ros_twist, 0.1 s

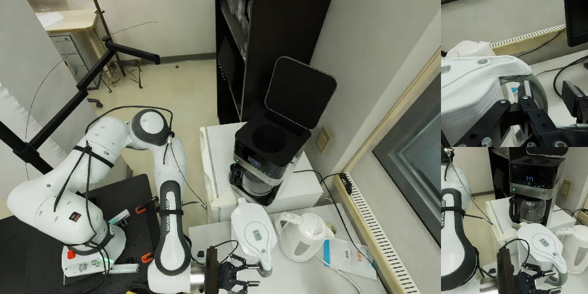R 476 -297 85, 94 -32 -13, -34 -92 -22, 39. Camera 325 -369 943, 21 57 -80, 94 -35 0

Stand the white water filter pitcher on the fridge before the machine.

twist: {linear: {x: 0.010, y: -0.010, z: -0.022}, angular: {x: -0.27, y: -0.05, z: 0.46}}
gripper: {position: 0.037}
